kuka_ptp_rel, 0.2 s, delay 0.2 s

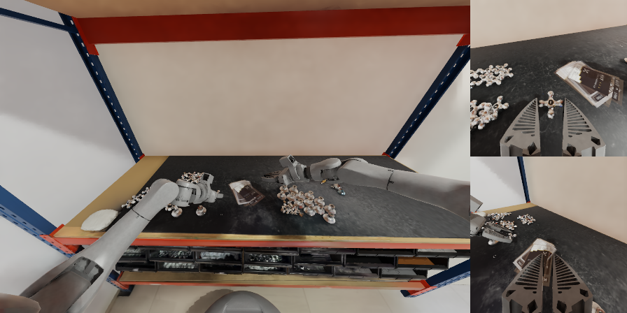R joints 6 -69 -76 -101 64 -18 18, 648 -126 152, 53 63 -57, 76 -64 0, 22. L joints 40 37 19 -115 -62 63 28, 604 161 57, 64 -20 -74, -30 -95 0, 63. Base. Camera 59 26 665, 85 3 -53, 2 -100 -2

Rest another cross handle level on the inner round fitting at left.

R: GRIP(22.9)
L: PTP_REL {A1 6.21, A2 14.04, A3 -4.77, A4 -4.50, A5 -3.64, A6 -6.08, A7 -10.87}
L: GRIP(58.7)
SET_base({forward 0.0, left 0.0, turn_left -0.10})
